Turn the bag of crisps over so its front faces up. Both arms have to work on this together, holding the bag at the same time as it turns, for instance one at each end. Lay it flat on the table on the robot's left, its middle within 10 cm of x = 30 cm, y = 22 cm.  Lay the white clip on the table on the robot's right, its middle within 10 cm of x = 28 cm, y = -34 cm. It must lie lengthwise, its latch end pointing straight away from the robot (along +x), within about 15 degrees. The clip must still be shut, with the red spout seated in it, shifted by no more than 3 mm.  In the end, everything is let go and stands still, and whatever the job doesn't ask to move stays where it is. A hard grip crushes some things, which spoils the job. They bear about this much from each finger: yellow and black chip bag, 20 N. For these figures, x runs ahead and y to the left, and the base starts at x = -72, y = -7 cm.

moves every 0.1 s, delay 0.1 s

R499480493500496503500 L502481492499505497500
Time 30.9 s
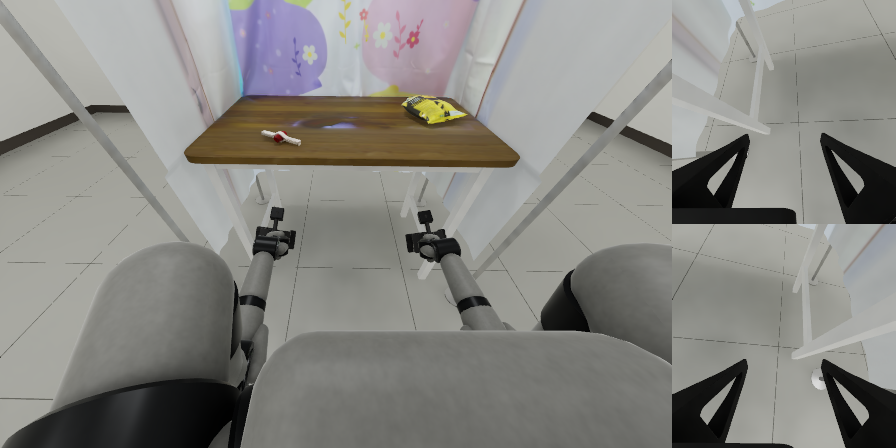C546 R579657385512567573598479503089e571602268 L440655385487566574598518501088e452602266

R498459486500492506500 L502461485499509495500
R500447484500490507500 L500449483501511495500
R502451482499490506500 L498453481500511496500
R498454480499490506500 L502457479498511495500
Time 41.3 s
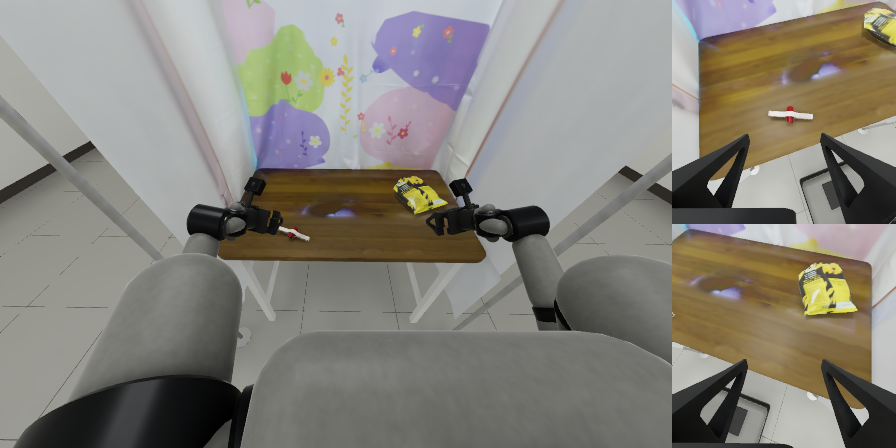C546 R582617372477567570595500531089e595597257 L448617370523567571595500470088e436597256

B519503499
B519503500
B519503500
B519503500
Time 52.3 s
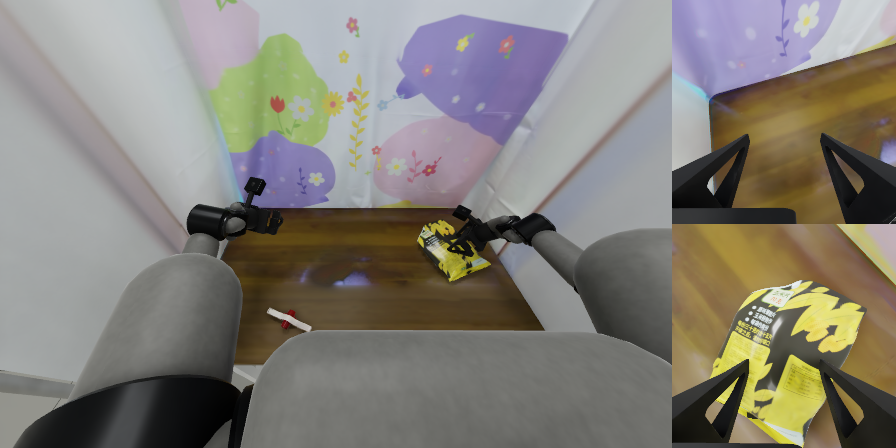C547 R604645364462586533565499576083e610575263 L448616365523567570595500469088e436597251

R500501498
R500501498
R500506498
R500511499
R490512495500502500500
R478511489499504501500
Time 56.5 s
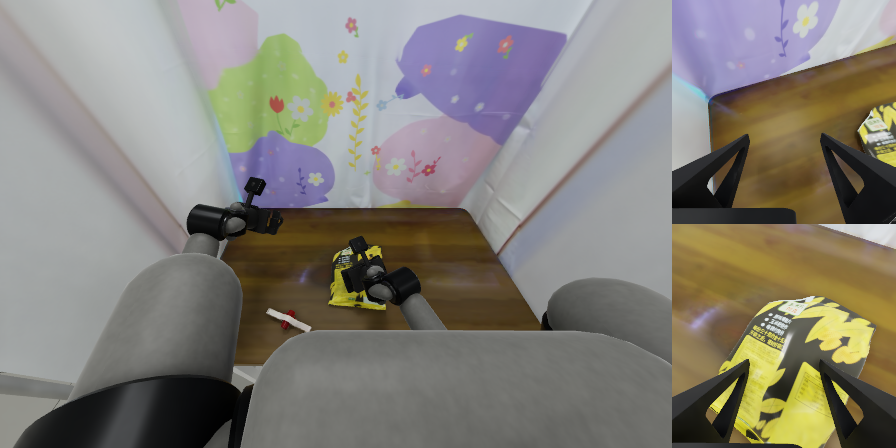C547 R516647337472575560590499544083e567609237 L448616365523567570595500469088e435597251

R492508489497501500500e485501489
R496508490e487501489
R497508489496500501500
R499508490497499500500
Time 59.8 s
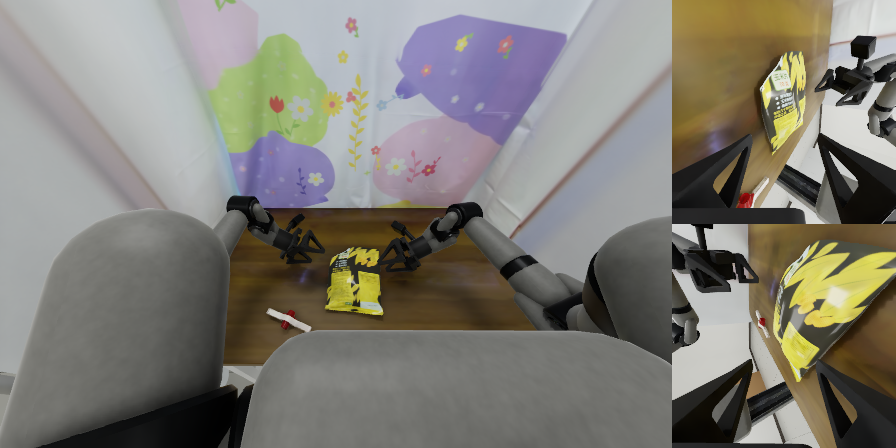C547 R536636333416551482548586519073e596584273 L487636342582557493556418489079e437584275

R509501503497507501500 L515505491494496500500
R506500502497509503500 L504503496497498500500
R506498504498512504500e498511486
R507502501498512503500e500510485 Le491489502
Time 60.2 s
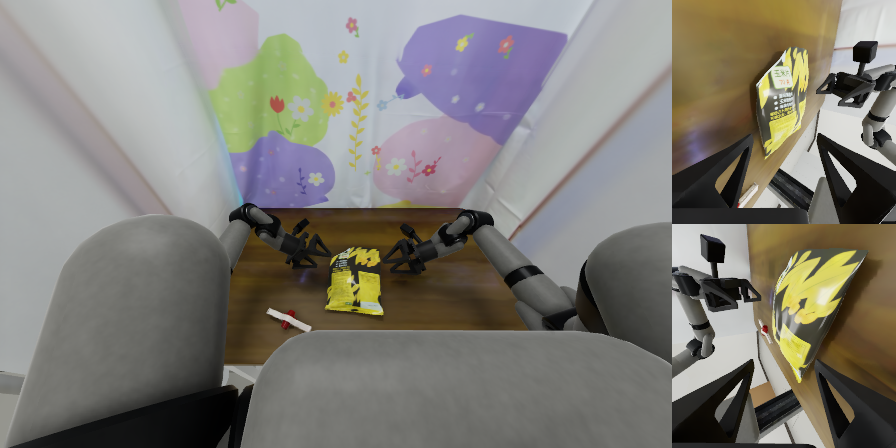C547 R539637334413548490547588509073e595587270 L491638339582557492557418495079e439587274

R504501501499506502500 Le489486503
R507500504500507501500 L495499501
R507497505500510502500 L496498503
R507499503500512503500e498510483 Le490485503
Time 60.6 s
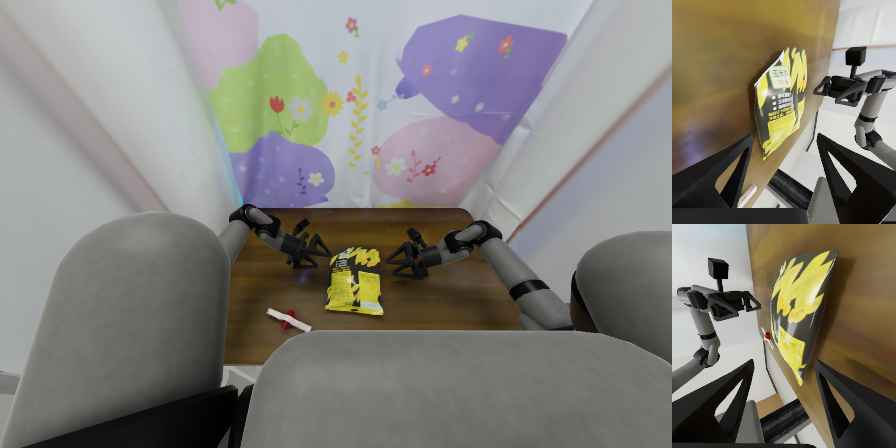C547 R542638335411545500545589501073e595590265 L491638339582556492556417495079e437585274

R501501498499508504500e505501486 Le487481504
R504501500500504500500 L497498501
R504498503 L496498503
R502496504
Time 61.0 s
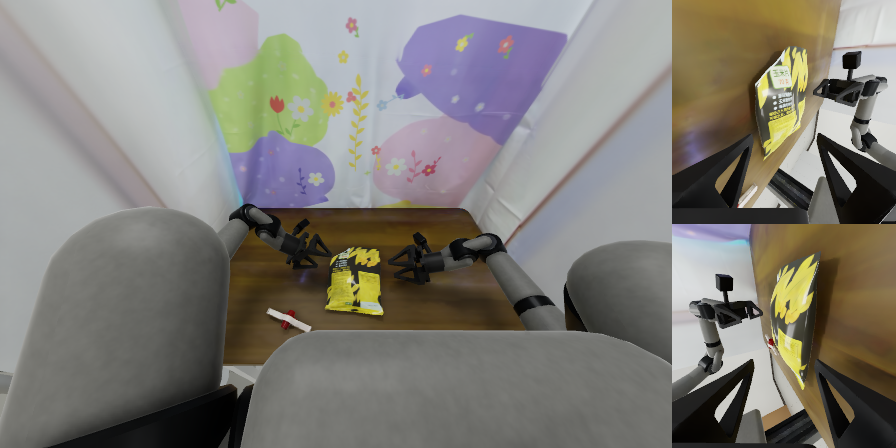C547 R543639334410542507542591495073e595593260 L491638339582557492556418495079e434581275

R502495504 L502500498
R502495504
R501496504
R500498502
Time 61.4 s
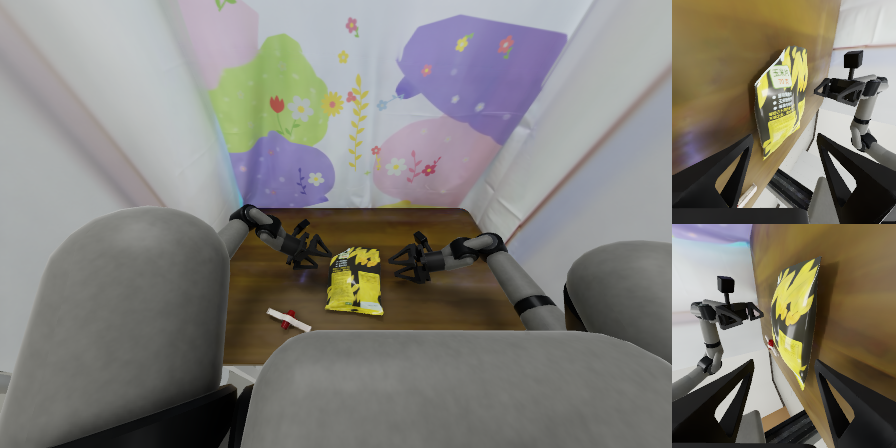C547 R543639334410542508542591496073e595593260 L492638339582556492556417495079e434581275

R500498501
R501498501
R500497501
R500498501
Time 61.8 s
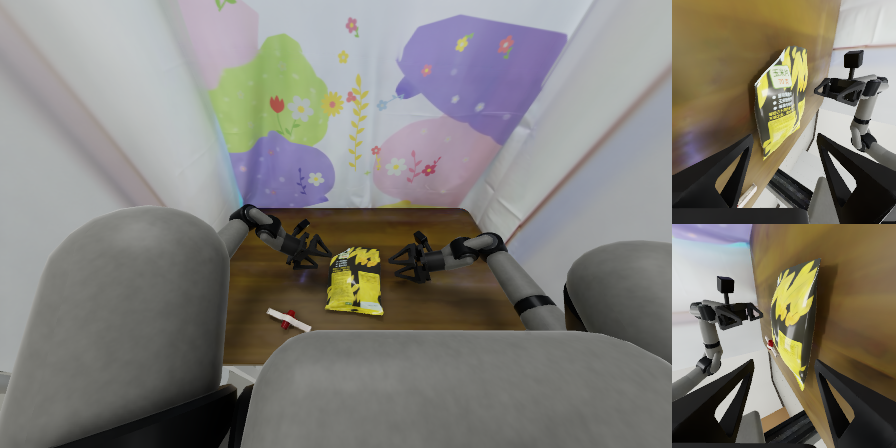C547 R543639334410543508542590496073e595593260 L492638339582556492556417495079e434581275

hold
R495507498500499503500 L508510495501499506500
R489516495500499505500 L516521491501499512500
R486519493499499505500 L525522487500500510500e506506497
R486516495499499504500e505491506 L528518489500501507500e503498502
R484511498499499503500e503492507 L519509497501500505500
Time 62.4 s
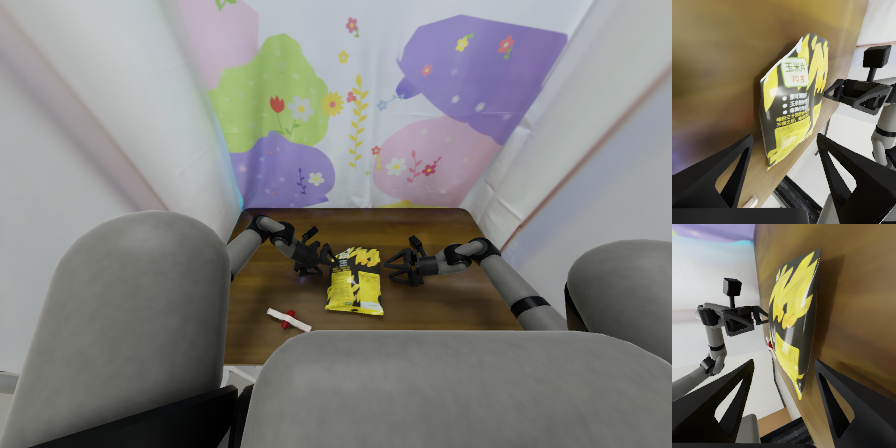C547 R539644334408537508537593497073e595592260 L498647335574567492567426495079e436584274

R485505501500500502500 L513502505502499504500
R482499506 L516501501e502492508
R476499503500500502500 L517500498e500490508
R475500500e492502505 L508496502
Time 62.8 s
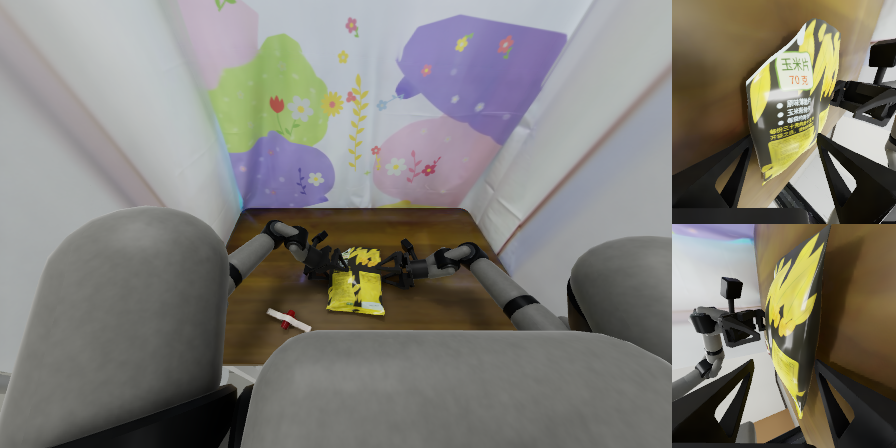C547 R533647334407535509535594497073e594592262 L504650334570571493571430495079e437583276

R473499499e492501505 L505495504
R477499500 L506497500
R482498503 L506497500e497488506
R486499501500499502495 L506496500e496486507
